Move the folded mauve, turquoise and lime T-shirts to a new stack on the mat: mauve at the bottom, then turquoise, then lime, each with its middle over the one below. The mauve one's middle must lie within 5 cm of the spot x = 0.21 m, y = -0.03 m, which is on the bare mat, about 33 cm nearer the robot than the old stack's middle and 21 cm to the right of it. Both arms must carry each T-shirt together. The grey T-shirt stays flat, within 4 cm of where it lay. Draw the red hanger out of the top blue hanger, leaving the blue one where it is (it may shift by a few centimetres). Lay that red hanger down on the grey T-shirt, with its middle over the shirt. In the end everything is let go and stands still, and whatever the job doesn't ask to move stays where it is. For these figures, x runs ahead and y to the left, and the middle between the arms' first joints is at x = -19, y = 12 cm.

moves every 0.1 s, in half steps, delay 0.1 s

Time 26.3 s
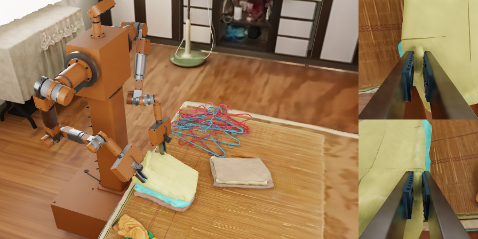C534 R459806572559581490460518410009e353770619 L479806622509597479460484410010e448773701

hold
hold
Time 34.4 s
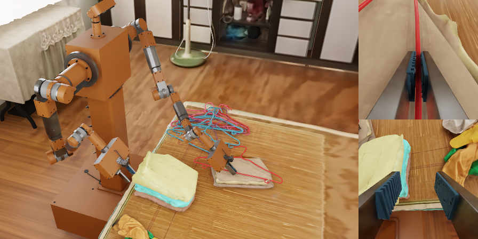C534 R447783553557581490460517410041e365780596 L571827607565571474464499407004e485754693

hold
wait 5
L498498501500502500517
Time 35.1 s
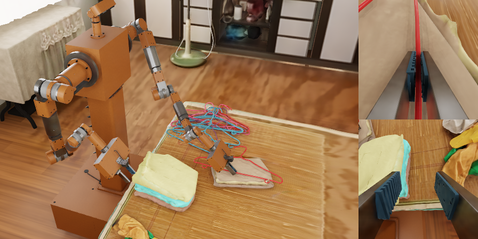C534 R447783553557581490460517410041e365780596 L571827607565571474464499407004e485754693

L498496501500502500517
L492480503500500500518
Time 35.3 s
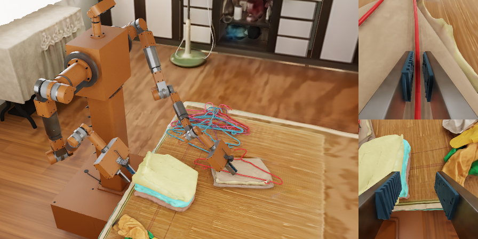C534 R447783553557581490460517410041e365780596 L571825606565571473463499407020e485755694

L486464507500500500508
L476438509
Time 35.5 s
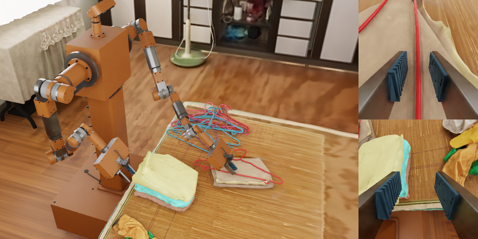C534 R447783553557581490460517410041e365780596 L570821607566571473463499407028e484757695

L465422515
L458410513
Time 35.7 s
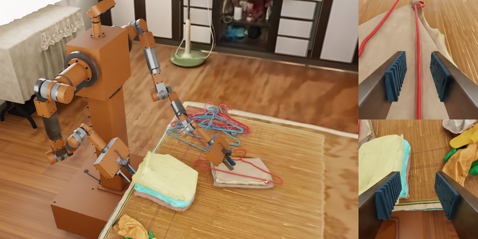C534 R447783553557581490460517410041e365780596 L567812609566571473463499407028e482760698

L455404517
L466428512
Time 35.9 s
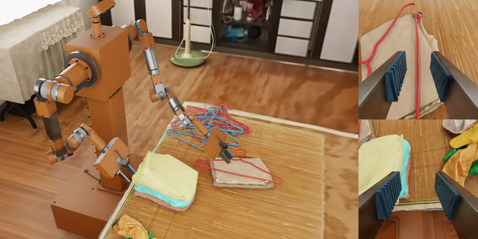C534 R447783553557581490460517410041e365780596 L562802611566571474463499407028e480762700

L479454506
L488480502
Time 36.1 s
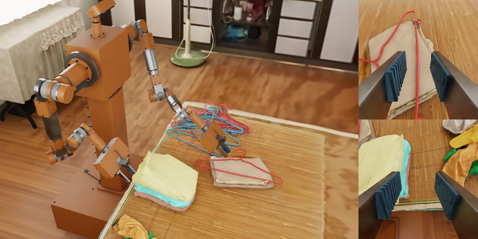C534 R447783553557581490460517410041e365780596 L560797612566571473463499407028e479763701

L496494500
hold
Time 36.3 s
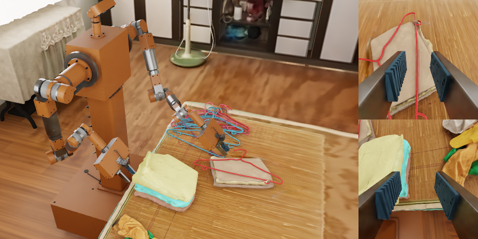C534 R447783553557581490460517410041e365780596 L559796611566570473463499407028e479763701

hold
hold
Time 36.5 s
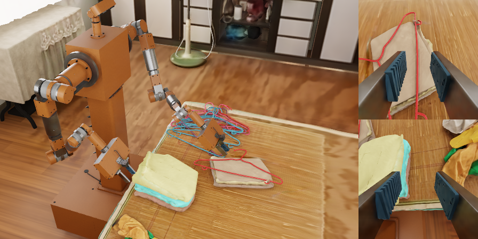C534 R447783553557581490460517410041e365780596 L559796611566571473463499407028e479763701

hold
hold
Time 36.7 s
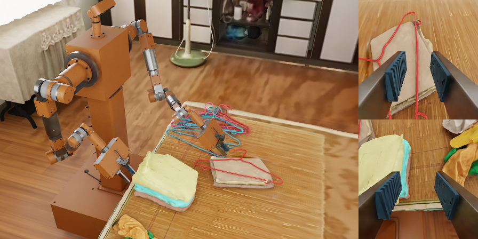C534 R447783553557581490460517410041e365780596 L559796611566571473463499407028e479763701

hold
hold
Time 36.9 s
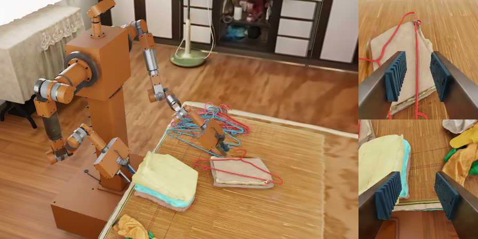C534 R447783553557581490460517410041e365780596 L559796611565571473463499407028e479763701

hold
hold
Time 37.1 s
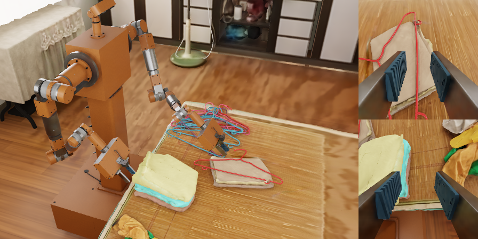C534 R447783553557581490460517410041e365780596 L559796611565571473463499407028e479763701

hold
hold
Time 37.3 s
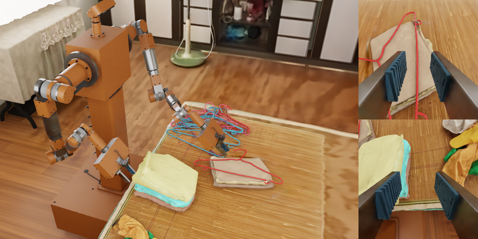C534 R447783553557581490460517410041e365780596 L559796611565571473463499407028e479763701

hold
hold
